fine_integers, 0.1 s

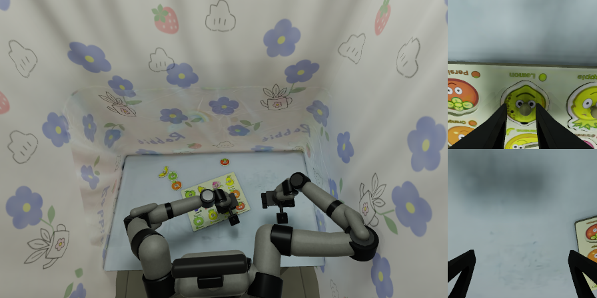R 304 -271 136, 1 0 -100, 1 100 0, 89. L 335 -52 29, 0 -3 -100, -33 94 -2, 27. Camera -98 -44 1299, 52 -1 -85, -6 -100 -2
30405,-27062,13629,120,31289,28,8929,33498,-5185,2938,5309,-30906,384,2673

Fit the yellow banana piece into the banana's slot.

30414,-27088,13642,112,31301,22,8924,35072,-3290,5543,6075,-30875,272,2746
